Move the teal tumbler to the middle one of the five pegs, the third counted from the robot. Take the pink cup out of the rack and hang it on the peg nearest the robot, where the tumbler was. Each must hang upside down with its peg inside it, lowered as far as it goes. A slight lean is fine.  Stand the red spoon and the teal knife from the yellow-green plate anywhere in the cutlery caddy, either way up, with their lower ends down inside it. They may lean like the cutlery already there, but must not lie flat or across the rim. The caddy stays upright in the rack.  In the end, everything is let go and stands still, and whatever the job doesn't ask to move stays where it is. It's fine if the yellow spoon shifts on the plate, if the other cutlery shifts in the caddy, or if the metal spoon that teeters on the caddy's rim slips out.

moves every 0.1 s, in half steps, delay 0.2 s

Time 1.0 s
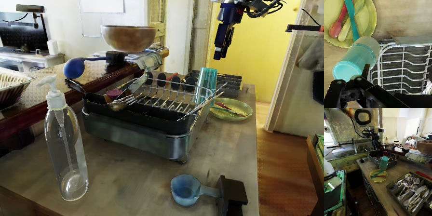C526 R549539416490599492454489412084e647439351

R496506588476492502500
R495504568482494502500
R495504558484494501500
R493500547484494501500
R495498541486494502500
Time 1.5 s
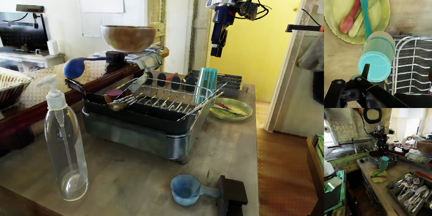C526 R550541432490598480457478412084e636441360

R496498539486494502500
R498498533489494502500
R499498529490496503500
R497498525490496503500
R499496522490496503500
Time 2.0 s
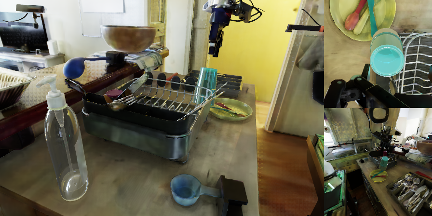C526 R549542439490596475459473413084e629443366

R499496522492496501500
R500496520492496501500
R499496514493496503500
R500496507493498503500
R500496503493498503500
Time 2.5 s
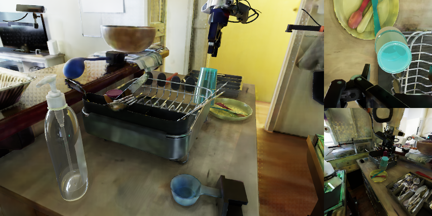C526 R549542443490595472460470413084e627445369

R500494500
R500494500
R500494500
R502494501
hold
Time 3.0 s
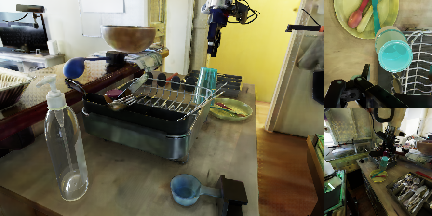C526 R549542443490595470460469414084e626446370

hold
hold
hold
hold
R496518492
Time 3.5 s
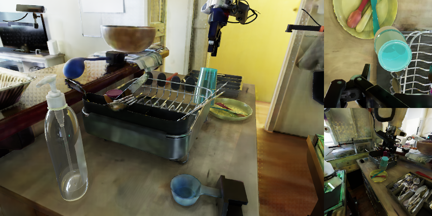C526 R549541443489594469461467414084e625446371

R494534488503500500500
R491554481
R489566477
R488568476
R490556480505500504500
R490546483505500504500
R493536485506500505500
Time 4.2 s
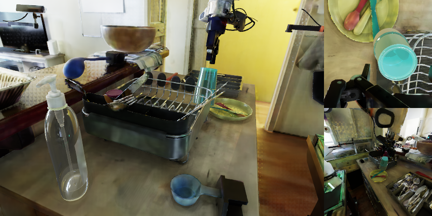C526 R548550441491594467461466414084e623447372

R494532488506500505500
R494528488506502505500
R495526489506502502500
R495526489506502502500
R494526491506500502500
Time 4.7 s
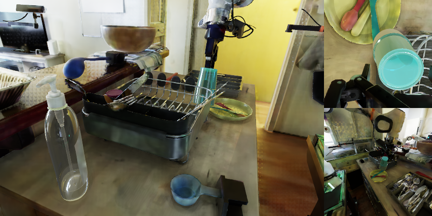C526 R548555439490594467462466414084e622447372

R494524491506502502500
R496520492505502504500
R495514494505502504500
R496510495505500504500
R497508498506500502500
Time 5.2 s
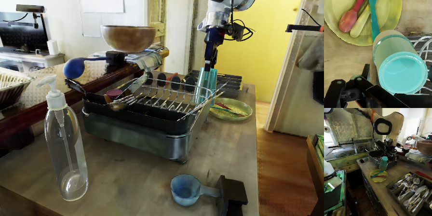C526 R547558438490594467462466414084e621448372

R497508498506500502500
R497508498506502502500
R498506496506500502500
R500504493
R502498494
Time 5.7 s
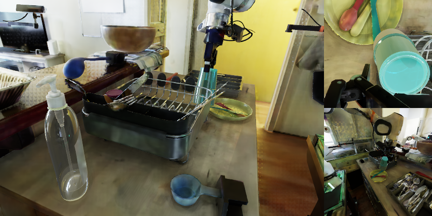C526 R547559438490594468462467414084e621448372

R504494495
R505490496
R506492499
R504494501
R504500501
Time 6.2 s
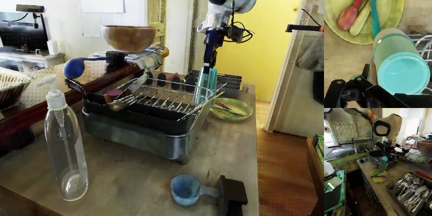C526 R546560437489595470462468413084e622447371

R503502502
R503504502
R502504504
R502502504
R502502504
R502502504
R500502503
hold
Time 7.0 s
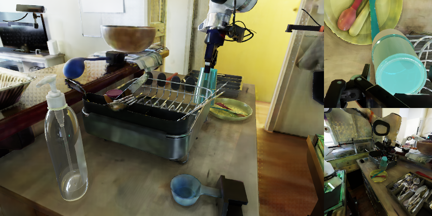C526 R547559437489595470462468413084e623447371

hold
R498502503500502500460
R498502503500502500460
R499502502500502500460
R499502502500502500460
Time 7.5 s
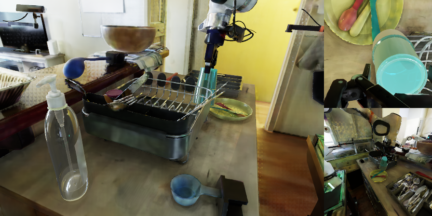C526 R547559437489595470462468413083e623447371

R498502499498502499460
R498502499498502499460
R498502499498502499460
hold
hold
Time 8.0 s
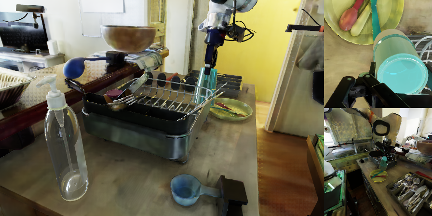C526 R547559438489595470462468413068e623447371

hold
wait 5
R501484506
R502468511
R506438522
R511408533
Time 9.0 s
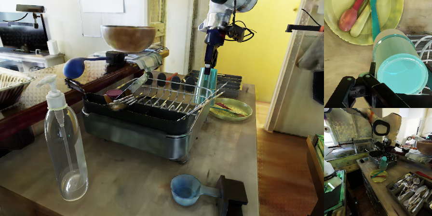C526 R547559437489595470461468413068e623447371

R518364547
R522334558
R521366542
R497380538507498500490
R471394533510496497490
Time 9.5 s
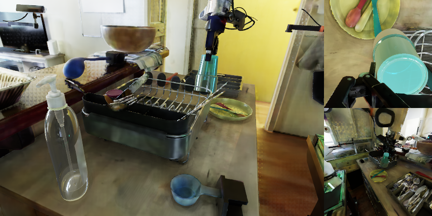C526 R548545444489594469461467414068e623447372

R441424527514496495490
R419450523516496492490
R410478519517496490490
R423494514514496491490
R433498518513498492490
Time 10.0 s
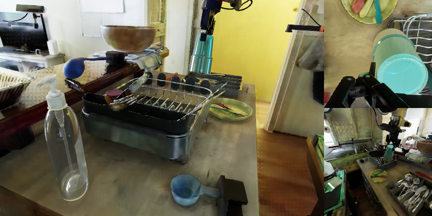C526 R540530449489596475460473412068e622448373

R443498521514498495490
R451492524514498498490
R455490522514498498490
R460488518513498499490
R467488515511498498490
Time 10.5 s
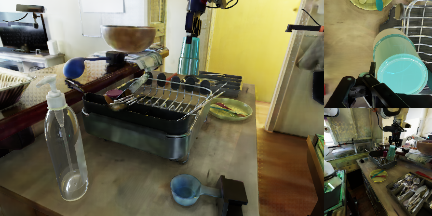C526 R529533450493598480459479411068e614452375

R469488515510498500490
R474488516510498500490
R475486514510498500490
R476486512510498500490
R480486510510498500490
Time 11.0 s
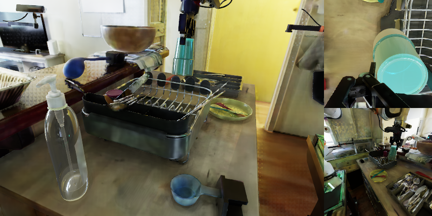C526 R524534451494598483459482411068e611454377

R484484508509496501490
R489484509509496501490
R493484510509498501490
R494484508507498500490
R495484506507498500490
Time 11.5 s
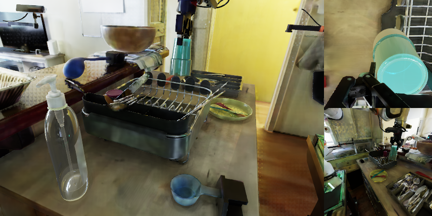C526 R521534452495599484459483410068e609455377

R496484505506498502490
R498488503
R502492501
R506496499
R507496497
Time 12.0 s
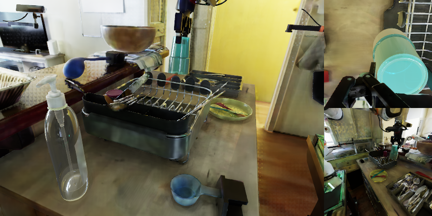C526 R520532453495599487460486409068e609455377

R507498497
R505498496
R504500495
R505502494
R505502494
R504502495
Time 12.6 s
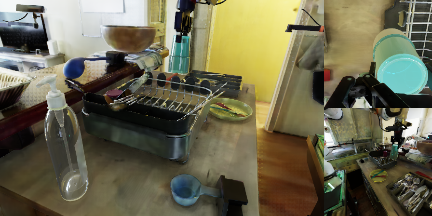C526 R520531453494599488460487409068e609455377

R502502497
hold
hold
hold
hold
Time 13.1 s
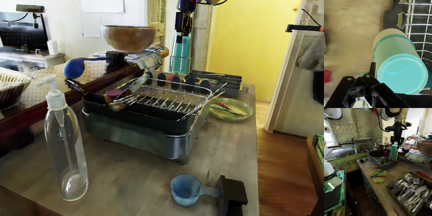C526 R521532453495599487460486410068e610455377

hold
R499512502
R499524502
R498548496502500501490
R494564491
R493576485
R493578483
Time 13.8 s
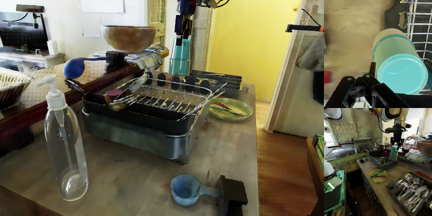C526 R521535453494599488459487410068e610455376

R494558488
R494552491496498502490
R491546496492498504490
R490546497491498506490
R487538501491498506490
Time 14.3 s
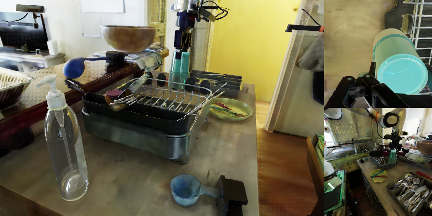C526 R521547450495599489459487410068e609455376

R486536502490498507490
R488532503490498507490
R488532503489498509490
R488530503487498508490
R488530503487496508490
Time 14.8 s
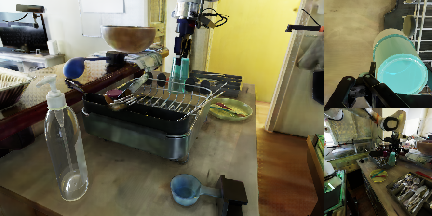C526 R521552449494599486459485410068e608456377

R489530505487496508490
R489530505488496506490
R489524505491498506490
R489518505492498504490
R491514506492498504490
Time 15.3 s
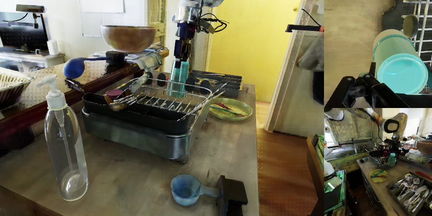C526 R521556449491598482459480411068e607457378

R491512506494498505490
R491510506494498505490
R491510506495496504490
R491508506495498504490
R491506506
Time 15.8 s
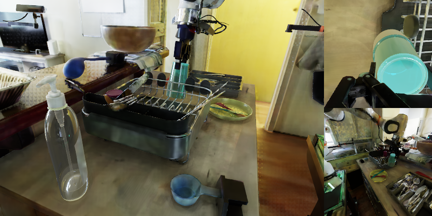C526 R520557449491598481460479411068e607457379

R493502507
R494500505
R495500504
R495500504
R498500503
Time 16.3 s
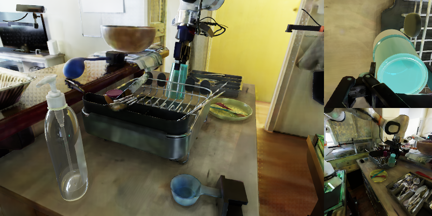C526 R520558449489597479461476411068e607458380

hold
hold
hold
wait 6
R500500503500500500517
R500500503500500500517
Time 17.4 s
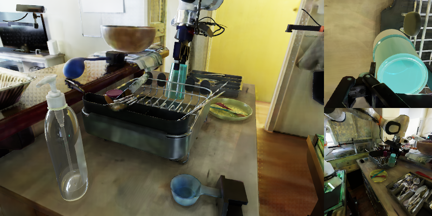C526 R519558449490597478461476411068e606459380

R500500503500500500517
R500500500500500500511
R500500493
R500500490
R500498490
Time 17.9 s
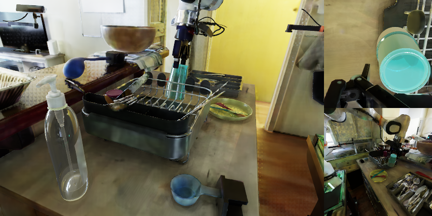C526 R519558451489597479460476411084e606459381

R500498490
R500498490
R501498491
R503498492
R505498494
R505498496
R505498496
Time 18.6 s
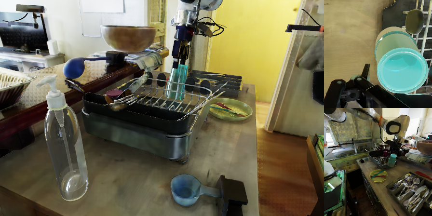C526 R519558450489597479461476411084e606459381

R505498496
R505498496
R505498496
R504498495
R502496497
R502496497
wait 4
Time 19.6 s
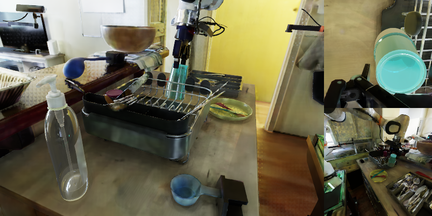C526 R519558450489597479461476411084e606459380

hold
R503478510
R505452516
R529420518504498498500
R549394518506498495500
R572420500511496491500
R584454479514494488500
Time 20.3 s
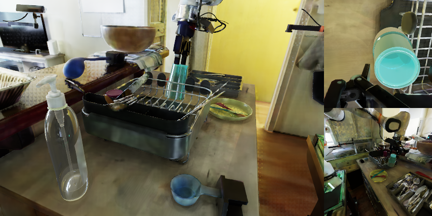C526 R520552450489597479461476411084e609457379

R594494459517494487500
R575512461514496488500
R572522458515496489500
R574524459520496490500
R580526457523496489500
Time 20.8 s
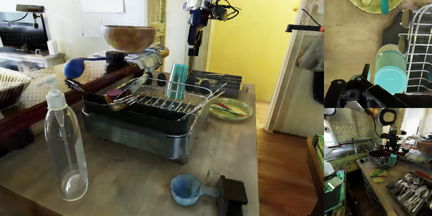C526 R533544446494599484464483408084e618449372

R566516466519498491500
R565522465517498493500
R565528468520498492500
R571540467523496492500
R555532475519498494500
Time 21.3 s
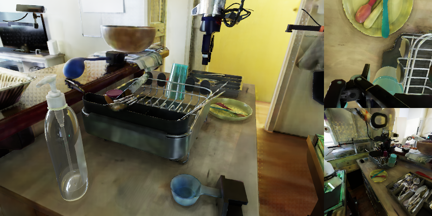C526 R545549438501600491467492406084e627444365

R550540475519498494500
R547546480519498494500
R546554481520496492500
R535544486519498494500
R524542495515498496500
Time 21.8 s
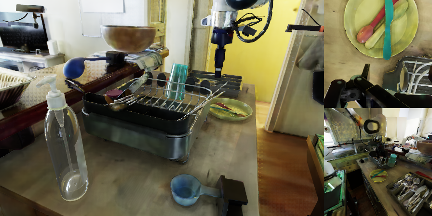C526 R556559431507600499471501404084e633441360

R513536502513500499500
R507532510513500499500
R505530514511502498500
R501524516510502500500
R497522518510502500500
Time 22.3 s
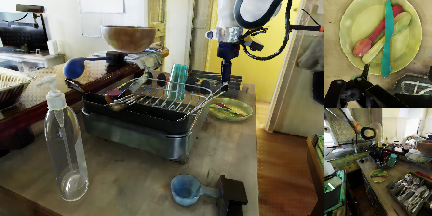C526 R561567427510599504473507404084e634441359

R495520521510502500500
R494520523508502499500
R494520523508500499500
R492520524508500499500
R490516525508502499500
